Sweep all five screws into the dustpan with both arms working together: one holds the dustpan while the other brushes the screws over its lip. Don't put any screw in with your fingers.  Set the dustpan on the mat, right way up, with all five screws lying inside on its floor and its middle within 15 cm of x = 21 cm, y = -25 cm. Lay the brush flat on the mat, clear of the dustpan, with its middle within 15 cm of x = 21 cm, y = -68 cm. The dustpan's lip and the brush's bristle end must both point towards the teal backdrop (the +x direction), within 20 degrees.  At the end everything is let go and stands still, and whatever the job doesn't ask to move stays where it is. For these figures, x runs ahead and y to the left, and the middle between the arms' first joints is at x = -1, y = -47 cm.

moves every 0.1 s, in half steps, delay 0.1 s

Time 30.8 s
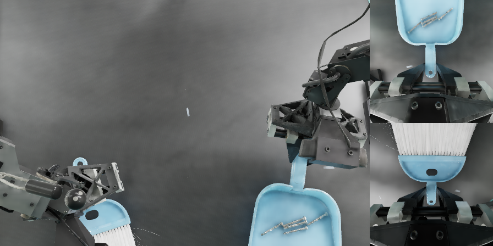C575 R459678259504600507404506474024 L553677272494587451401500512024

R483526453501526502490 L496512458514474499490
R486536468502518506490 L500514473513482500490
R487544480504512509490 L500514483513488500490
R489544486506508511490 L500514487511492502490
R489538486504508509490 L500510487510492500490
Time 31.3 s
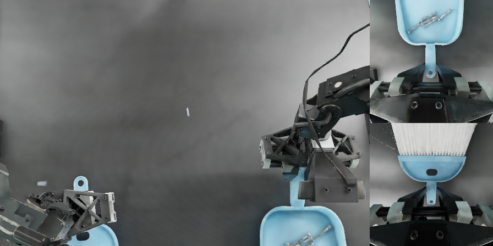C575 R457682254504600507401505486024 L553681267500592460400500500024

R490536487504508509490 L502508489508492501490
R495532486503506508490 L500508490508492501490
R495530486503506508490 L500508490508492501490
R498528484503506508490 L500508490506494501490
R499526486502506506490 L500506490504494502490
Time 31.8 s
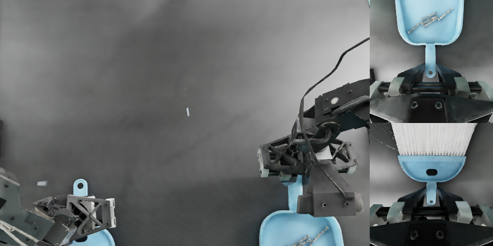C575 R456686253500600509401501490024 L553683266501594466400500496024

R499520486 L501502492
R499516488 L502500493
R499514488 L504498495
R497514490 L504498495
R497514490 L502498496
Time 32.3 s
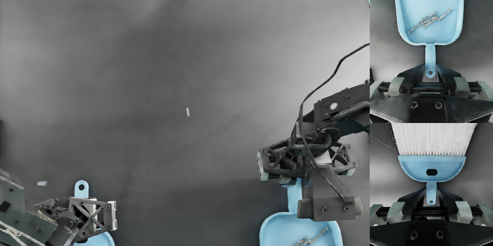C575 R456688252499600510400500491024 L553683265501594467400499495024

R498508491 L502498496
R499506496
R501502494
hold
hold
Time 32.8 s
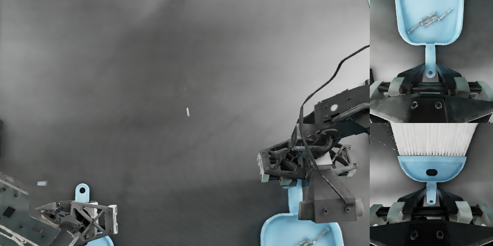C575 R456689251499600510400499492024 L553683265501594467400499494024

hold
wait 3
R501500502502500499525 L500498500500500500524
R500500500500500500525 L500498500500500500524
R500500500500500500520 L500498500500502500519
hold
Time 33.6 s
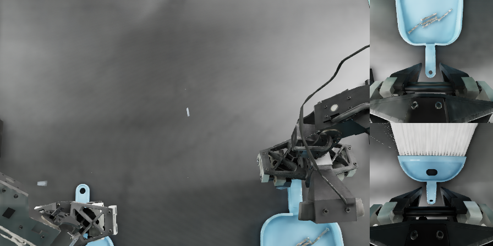C575 R456689251499600510400500492047 L553683265501594467400499494046

hold
hold
hold
R500462503497500500500 L501464502
R501426504 L502424503
R501406512480498497500 L498400511
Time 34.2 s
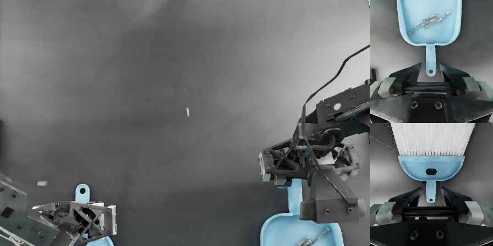C575 R455684251498600510400499493047 L553677265501594467400499495046

R502404516466498495500 L498396524
R503416525459496495500 L496398535
R497430530457496499500 L494398542
R493450525466496501500 L493434530
R493466518476496501500 L495470516
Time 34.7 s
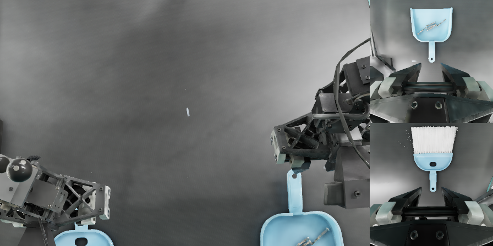C575 R457666254501598481400500494047 L553656270501594467400499494046

R490480510484496502500 L494492505
R490484507487498502500 L495498504
R493486510488498501500 L494498502
R494486512488496501500 L494498502
R494486512488496501500 L495500504
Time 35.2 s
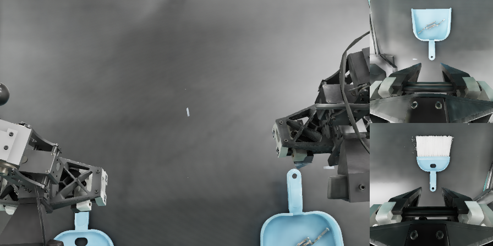C575 R457661254502596471400500494047 L553655270501595467400499494046

R493492510491498502500 L497502502
R495498506 L498502501
R494502505
R492504503
R494502505
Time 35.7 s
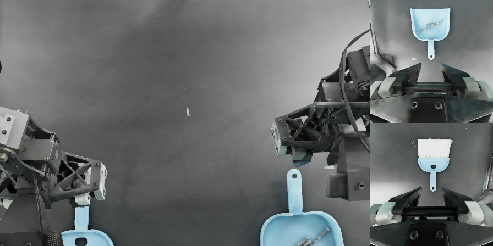C575 R457660255502595468400500494047 L553655271501594467400499494046

R494502505
R496502505
R498502504
hold
hold
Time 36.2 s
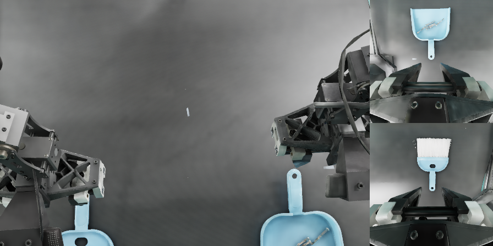C575 R456660255502595468400500493047 L553655271501594467400499494046

hold
hold
hold
hold
hold
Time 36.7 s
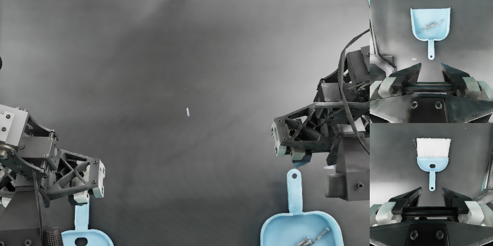C575 R456660255502595468400500493047 L553655271501594467400499494046

hold
hold
hold
hold
hold
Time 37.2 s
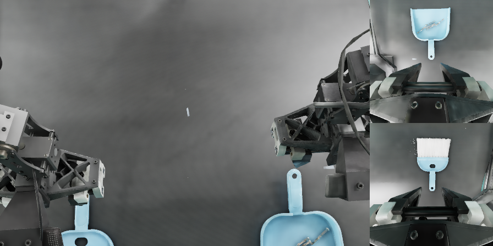C575 R456660255502595467400500493047 L553655271501594467400499494046

done
